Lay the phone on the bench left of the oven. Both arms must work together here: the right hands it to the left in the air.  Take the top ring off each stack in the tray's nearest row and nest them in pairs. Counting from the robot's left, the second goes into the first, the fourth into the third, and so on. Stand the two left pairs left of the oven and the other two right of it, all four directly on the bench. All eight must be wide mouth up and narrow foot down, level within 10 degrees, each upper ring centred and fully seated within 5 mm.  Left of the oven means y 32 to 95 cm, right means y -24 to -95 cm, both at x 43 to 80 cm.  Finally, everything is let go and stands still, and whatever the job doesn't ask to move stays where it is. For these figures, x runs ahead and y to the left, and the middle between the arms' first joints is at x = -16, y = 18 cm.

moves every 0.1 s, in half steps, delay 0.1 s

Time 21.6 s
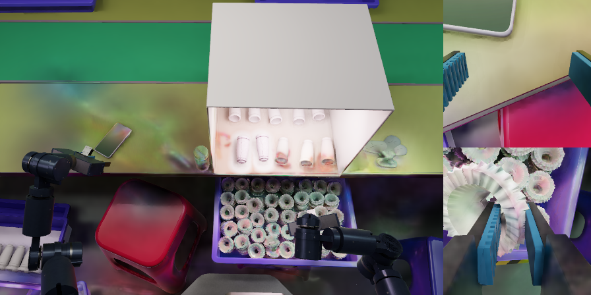C564 R588803319534592519592464513015e625756291 L387781372524587542593493463063e370749280

R598436562531556534490 L548490378482470493482
R597440566529558535490e599482476 L570502392482470495484
R596442569527558536490e588480472 L587512406482470495488
R586446575524556540490 L602524428482470495493
R579452583522556540490 L612534446482470495495
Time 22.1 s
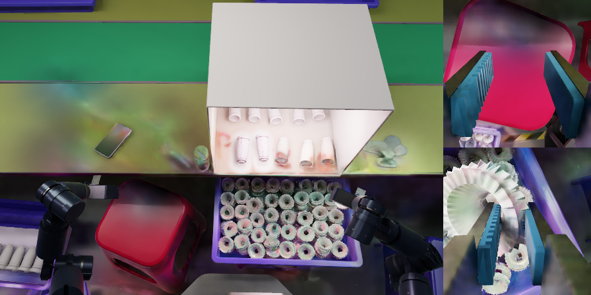C564 R616784338515593533587504450015e651752285 L405781339518593532598482498030e377762275

R566460593521556541490 L620540460485472496500e556526517
R555466603520556544490 L620544470488474497500e551518517
R537476608516554545490 L619548473488476499500
R526484611513552544490e470502522 L622546474486474498500
R512494595510540537490e462504523 L622544474486472498500
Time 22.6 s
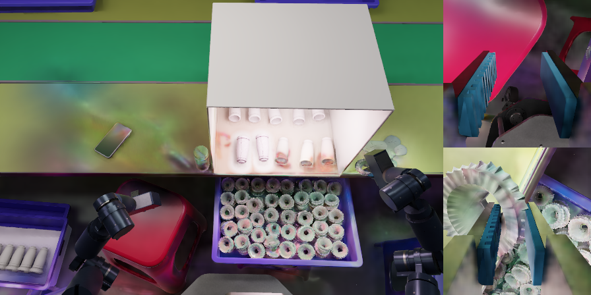C564 R631775362500589545544540420015e658751282 L434791330514596524594480526028e394769279

R504504577507530530490 L622544474488472499500e577508511
R501512548504518518490 L622546474489474500500e574502509
R501516522501506508490 L620546475487474501500
R500510509 L624544473487472499500
L624544473489472500500
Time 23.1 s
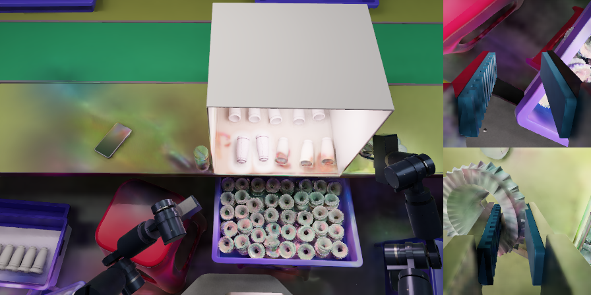C564 R633776380492585552512552416015e652752286 L467804323508599514583485554028e419773281

L620548475489472500500
L618554474489472500500
L598568478492478501500
Re488508503 L582576483494484501500
Re487508501 L554576489495488502500
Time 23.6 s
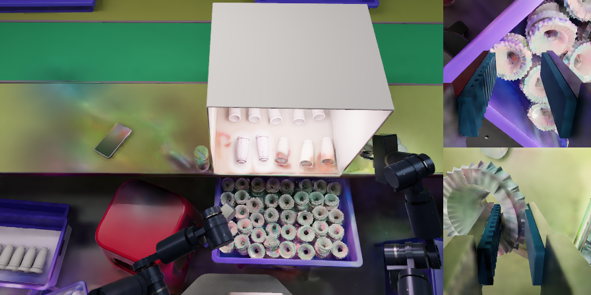C564 R633776380491585552512552416015e651752286 L500822316505600505564493576028e444772276

L532572494496494502500
L516552497
L506530499
L502514499
Le504506489
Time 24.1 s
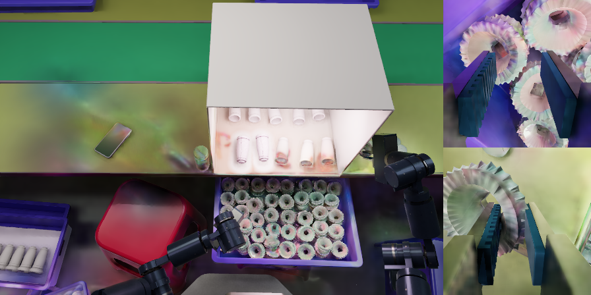C564 R633776380491585552512553416015e650752286 L506836315504600503560495579028e448772274

Le505504491
hold
hold
hold
R500510500497500497490 L501510497
R501518502494498496490 L503518497502498499500
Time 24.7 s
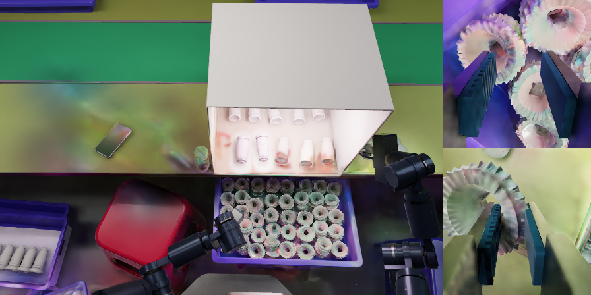C564 R633777380491585551512552415015e650752287 L507837315504600503561495579028e449772272

R501530502489496496490 L502526495
R501540502486496493490 L503532492
R501532502491496495490 L503526497
R501522502496498500490 L502520499
R500520500 L502518499
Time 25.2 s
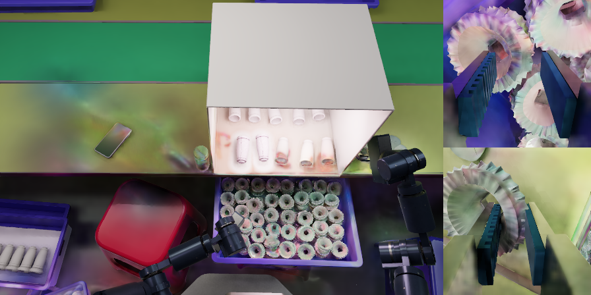C564 R634785380494590543516544412015e648751288 L507843314504600504560494580028e448774270

R500518500 L500518500e505506487
R500516500 L500516500e506506489
R500514500e488512499 L502514499
R500508500e489510500 L501506502502500499472
L500500500502500499472
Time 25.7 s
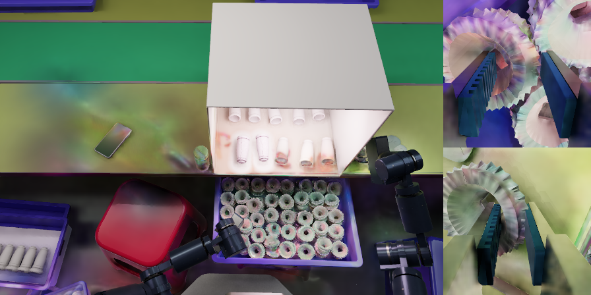C564 R634789381493590543517543411015e647753288 L507848314504600504560494580021e449775269

L502500499500500500485
L500500500500500500486
L500500500500500500486
R500500500499500498515
R500500500499500498515
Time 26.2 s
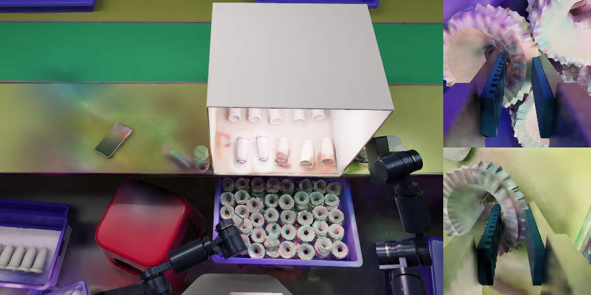C564 R634789381494590543517543411019e646753288 L507848314504600505560494580015e449775269

R500500500500500500506
hold
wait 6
R500490496 L500490500
R500480491 L499480503
R502466479500498500500 L500466504
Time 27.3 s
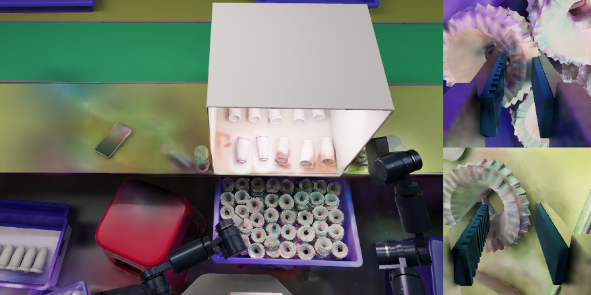C564 R634789380494591542517542411030e646753288 L507847314504600505560494580015e449775269

R503454468499496498500 L498452505
R499466444498480490500 L484432509503520501490
R495482421495464485500 L468414512505538502490
R492490398492450482500 L448404517509554505490
R487492383491440480500 L434398519511568506490
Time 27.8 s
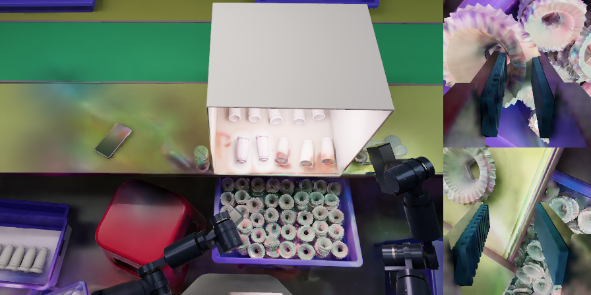C564 R633780365493592539539538416030e651754285 L503828316505600507575492565015e446773274

R476506383491438480500e521522469 L424400525514572507490
R467520388491436480500e515522469 L420406531512572508490e446480542
R456536397490434483500 L414412538511572510490e445472544
R451548404491432484500 L414416543513570510490
R439562413492434486500 L408424550514570511490
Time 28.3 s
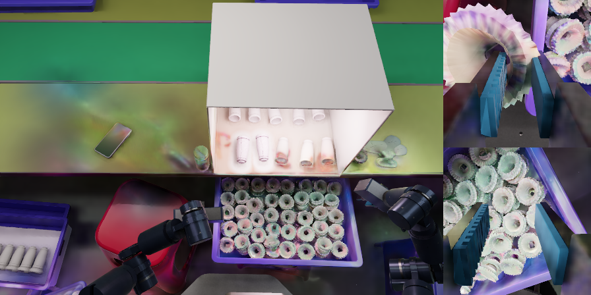C564 R624784335490596525587521455030e657760276 L482802324505599515600495498015e429766286

R435574422492436488500e509522467 L404430554513570514490
R430580426491436491500e508520468 L402434559513570514490
R430580431492436492500 L402438561513570514490
R432586436493440494500 L416446572514570516490
R436592441494444496500 L428452580514568518490
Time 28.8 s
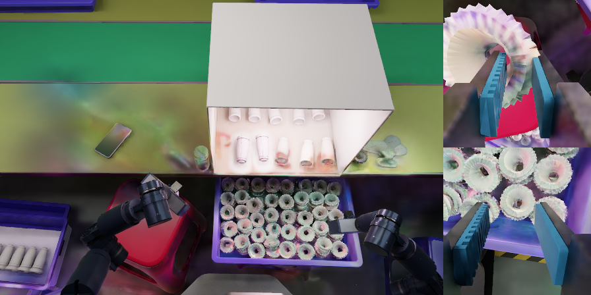C564 R606805314488599511598510515030e657766267 L456784339506597523573512433015e405751297

R448590453497456497500 L443462589513568520490
R462588464497470499500 L455468601513568520490
R475580478498482501500 L476478607513566518490
R483574486498490501500 L488486610513562518490
R490552493 L498496593510550517490
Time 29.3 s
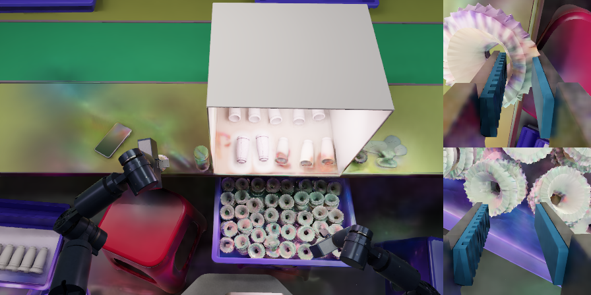C564 R594828305487599505588510546030e655772260 L444776366506595531511531405015e393735301

R497530497 L506504576508538514490
R500514500 L505512546505522506490e529506507
L502516519503510503490e520524500
Re508490508 L502512505
Re509490509
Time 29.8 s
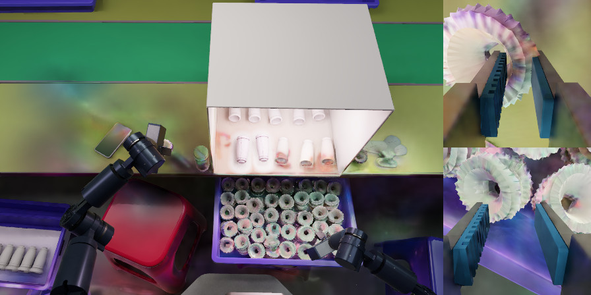C564 R593834304487599504588510547030e655774257 L445779380507593535483536408015e399731304

hold
hold
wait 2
R496508502 L501510502499498498490
R495518502500498500500 L501518502499496498490
R491528504 L501530502501492497490
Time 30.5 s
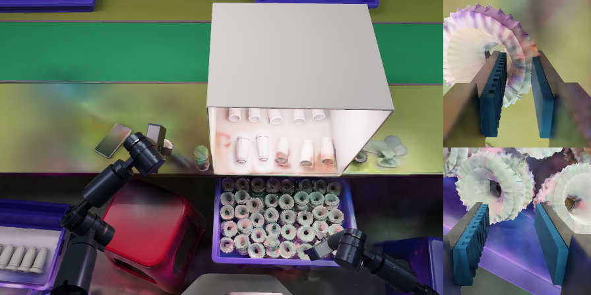C564 R593835304487599504588510547030e655773258 L445779380507593535483536408015e399732304

R489532505501498502500 L501538502503492497490
R492526501e506496499 L500532500
R496520500e508492503 L500524500500498500490
R499518503 L500520500
R497518503 L500518500
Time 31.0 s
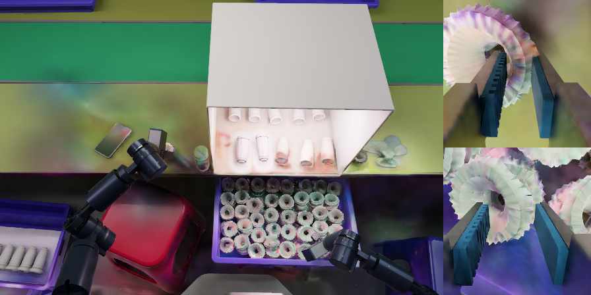C564 R591842305486599504587510548030e655773258 L445787381507593536489537408015e399737302

R496516502 L500516500
R498514501 L500514500
R500508500502500499470e508494503 L499508498
R499502498502500499471e509492505 Le505510498
R500500500500500500485 Le505508498
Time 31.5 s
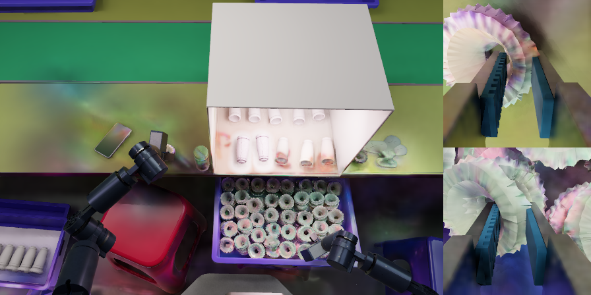C564 R590846305486599505587510548016e655773258 L446790381507593537489537408015e399739301

R500500500500500500485
R500500500500500500485
L500500500500500500515
L500500500500500500515
L500500500500500500506
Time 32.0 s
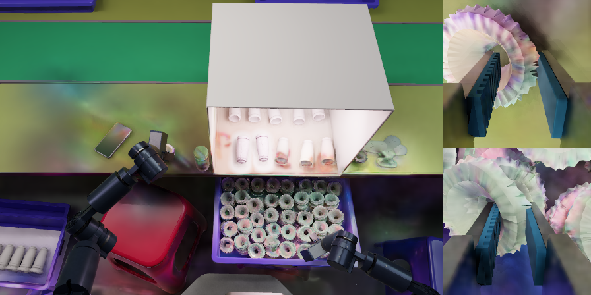C564 R590846305486599505587510548016e655773258 L445790381507593537489538408026e399740301

hold
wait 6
R501490502 L498490496
R499480503 L499478492
R497466503 L497464479
R496452506 L494452468499498498500
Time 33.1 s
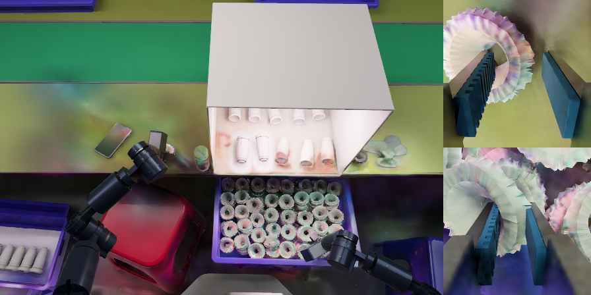C564 R590843305486599505587510548016e655772260 L445788379507593537489537408029e398740301

R508428514501516502490 L494464437498498496500
R521410517503530501490 L492476409498496495500
R536398526505542502490 L501490385497494493500
R550388534506554504490 L511494372497496493500
R558390542507558506490 L532508376497496493500
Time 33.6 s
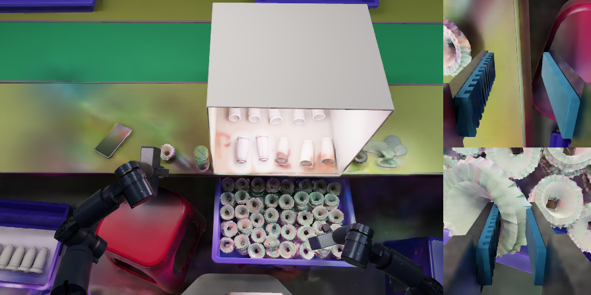C564 R596820310487599511597510522016e657768264 L446779356511593536495536407029e391745296

R559394548508558508490 L551520383496494491500
R563400557506558508490 L572538400496494491500
R566406565507556510490 L587550415497496493500e573570478
R566412574508556512490 L598556430497496493500e588572472
R567418577508558514490 L605562440496496491500
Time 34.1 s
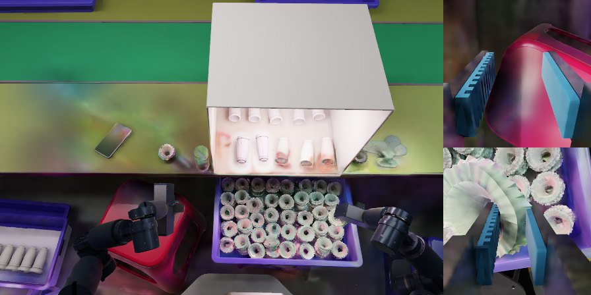C564 R611795324488597523594518472016e660762270 L460787330515593533502533406029e398759291

R563424588509558516490 L606564444497496493500
R558432597507558516490 L605562446497496493500e590560447
R550442607508558518490 L605562445497496493500e612578408
R541452615509558520490 L605562445496494491500
R531466618510556522490 L606568444494494492500
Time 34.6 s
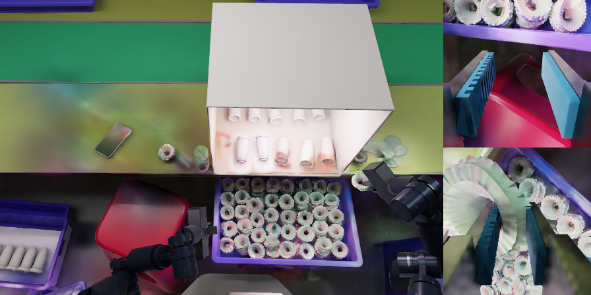C564 R629775352491593537556535425016e659751281 L492806314521593532510530405029e425778274

R523476619510552522490e454480545 L602574448494494492500e597540374
R511492598508540518490e453488536 L585578460497494493500e561524401
R503502580507532515490 L571584468498496495500
R501512548502518510490 L548578485
R499516522502506504490 L531574495497498499500e514506459
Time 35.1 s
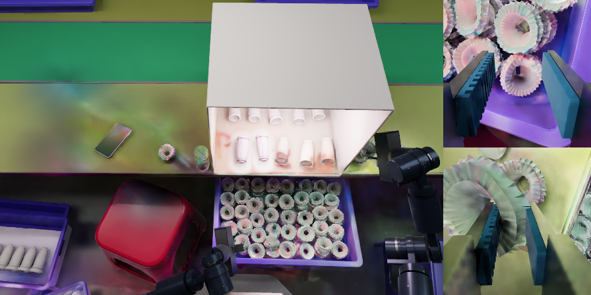C564 R634772378493588547515547413016e651747290 L514827303525592529515526405029e442786250

R500510509 L517552499e520504456
L510532498
L503516501
hold
hold
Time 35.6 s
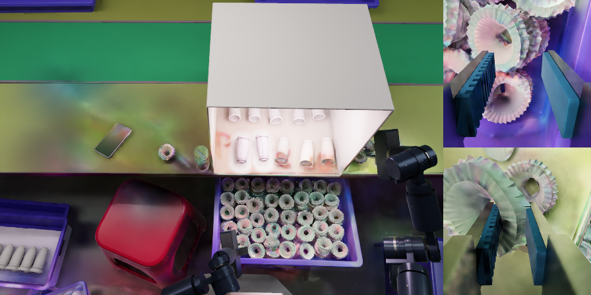C564 R634773380493588547513548413016e650747290 L518837303525593529516525405029e445787244

hold
R502508499499498498490 L503508503
R504518498498494496490 L507516506
R504530498497488493490 L509526509500502500500
R504538498496484491490 L509532511e515498485
R504530498498490495490 L507524510e519498478
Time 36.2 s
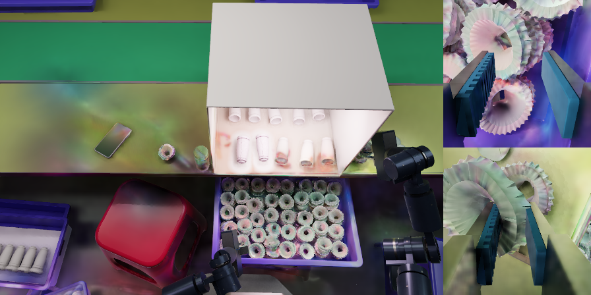C564 R634777380493589546520546414016e650748289 L519842305525593529516525405029e445787244

R504520498 L507518506
R502518499 L507518506
R500518500e488514499 L504516505
R500516500e487512499 L504514505
R498516501 L504514505e509498491
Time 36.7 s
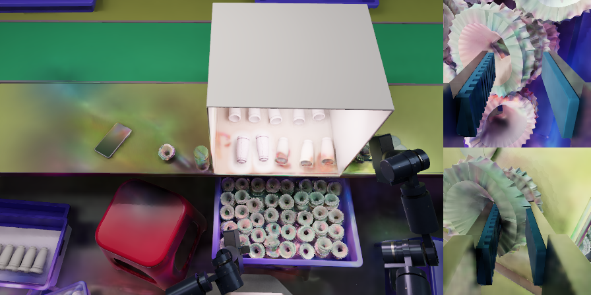C564 R635783380494589545523545414016e649751288 L520847306525593528515525404029e447787243

R500508500 L502506504500500500471e509498490
L500502500500500500471
L500500500500500500485
L500500500500500500486
L500500500500500500486
R500500500499498498514
R500500500499498498514
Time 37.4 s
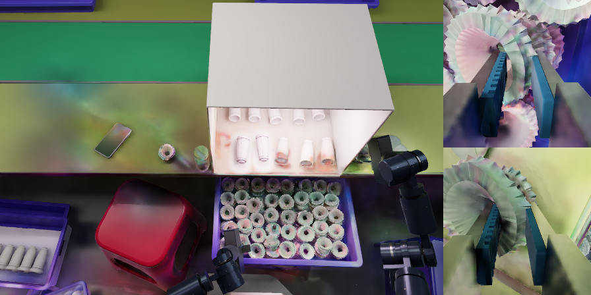C564 R635785380494589545523545414015e649752287 L521848307525592529516525405015e448786242

R500500500500500500506
hold
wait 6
R500490496 L498492501
R502480490 L496482502
R503466477 L495468502
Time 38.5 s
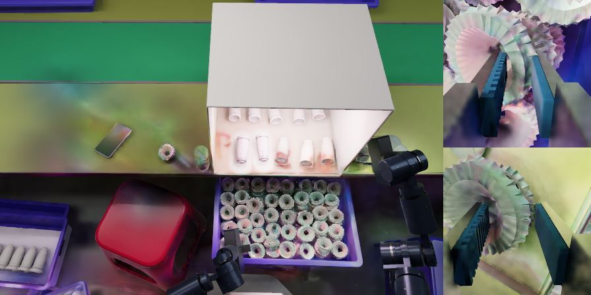C564 R635785379494590544524544414030e649752287 L521848307525592529516525405015e448786242

R502456464498502501500 L491458504
R498474437493504503500 L477440508503502501490
R496492412489504505500 L465424511
R490506389485506505500 L447412515504504505490
R484514376483506506500e498542470 L433404517507506506490
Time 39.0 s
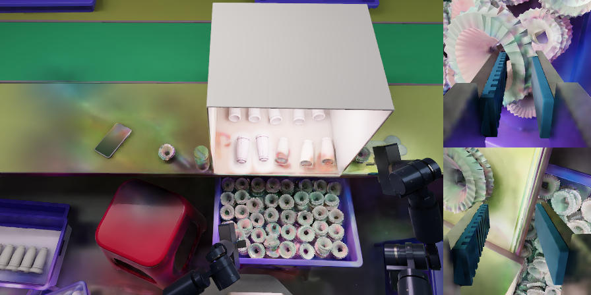C564 R634777362492592539520540410030e652754284 L514831309525592530514527405015e448786244

R476532377483506506500e493548466 L426404524507504506490
R467544381482508504500 L421410529505504506490
R460558391482506504500 L419414534507504506490
R454570398483506506500 L415416540508504508490
R450580408482508504500e508542439 L413422545508506508490e468480576
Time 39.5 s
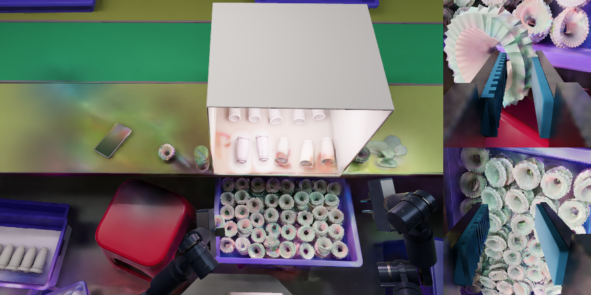C564 R627786333491596525513526404030e650766275 L496808316521591534508533406015e446784252

R446588419482508504500e515536436 L410428549507506506490e459476580
R451598425484504503500 L406434555508504508490
R452602432486506502500 L405436558508504508490
R461596447488506503500 L406440559505506506490
R469592461490502502500e500522441 L408442563505504506490e437460570
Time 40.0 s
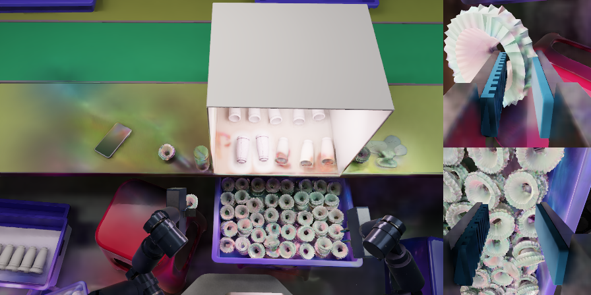C564 R613811312489599511504512401030e649778258 L471789329517590539500540408015e437778271

R480584476494502501500e503516453 L417444574508504508490e429456567
R486578484 L420446586508506508490
R492554492 L436456597508506508490
R496532495 L450462608508504508490
R499514498 L470470614508504508490e451438548
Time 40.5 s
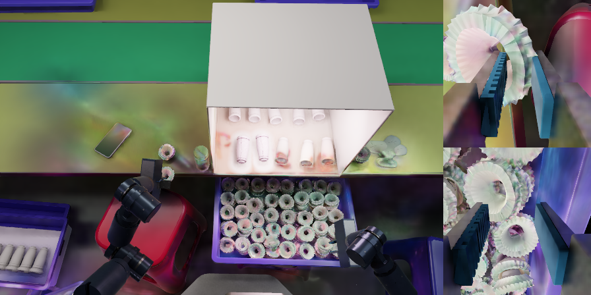C564 R608832306488599507503507400030e648782245 L447774354512589544491545411015e421764289

L486480616508504508490e460438544
L495492596505504506490
L502500578503504503490
L503510545
L502516519
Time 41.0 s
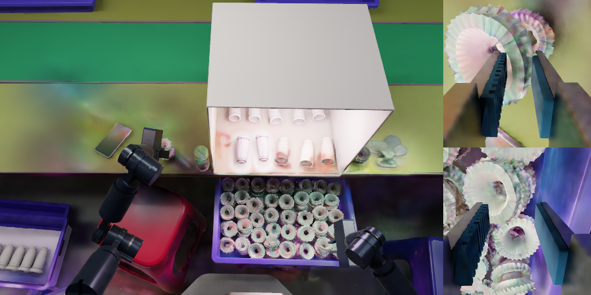C564 R608833306488599507503507400030e648782245 L445772379510588547485548414015e414751298

L501510508
hold
hold
hold
R501510502 L498508501502502504490
R501522502 L498516501
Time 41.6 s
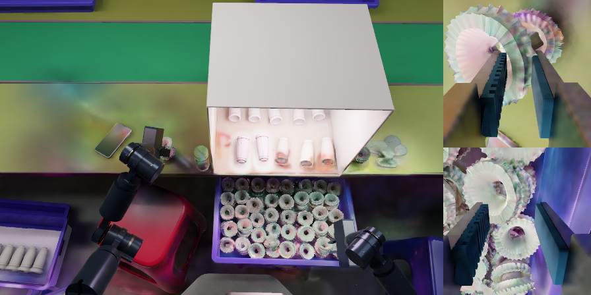C564 R608833306488599507503507400030e648782245 L445774381510587547485548414015e414751298

R498532501 L498530501503504503490
R498536501 L496538502504506505490
R500530500 L497532499
R498522501 L500522500
R498520501 L500520500
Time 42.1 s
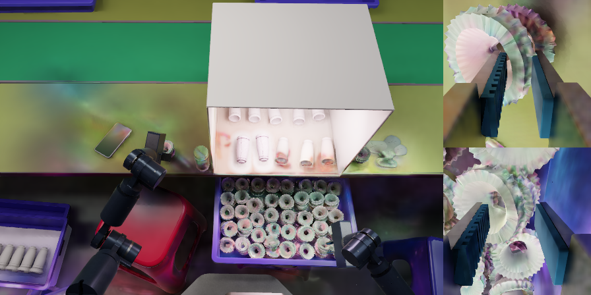C564 R608841306488599507503507400030e648783242 L445781381509587549480550416015e412756295

R498518501 L500518500
R496516502 L500516500
R498516501 L500516500
R498510501499500498470 L500508500
R500502500499500498470 L497502499
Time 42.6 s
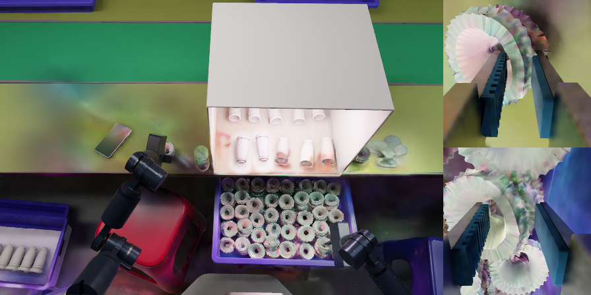C564 R608845307488599507503508400025e647783241 L445785381509586549480550416015e412758293

R499500498498500501481 L497500499
R500500500498502501485 L500500500
R500500500500502500485
R499500498500500500485
L500500500500502500515
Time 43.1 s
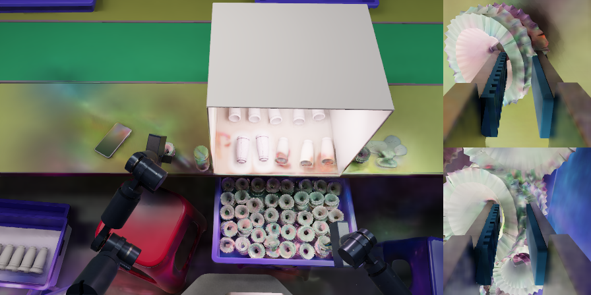C564 R607845307488599507502508400016e647783242 L445786381509586549480550416015e412758293

L500500500500502500515
L500500500500500500506
hold
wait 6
R501492502 L499492494
R500482504 L500482489
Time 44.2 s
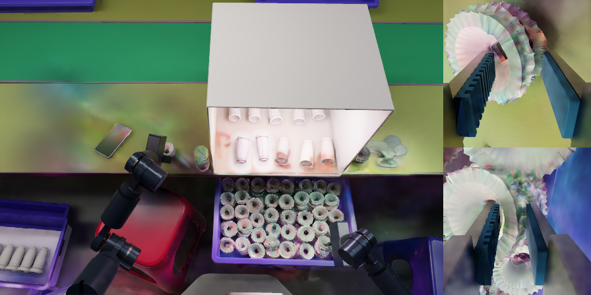C564 R607845307489599507503507400016e647783242 L444785381509586550479550416029e412758293

R500464509 L497468477
R501452513 L494458468
R519430518504504498490 L494472442494498496500
R538412520507506497490 L495486415488496492500
R559404524509506496490 L503498394483494490500
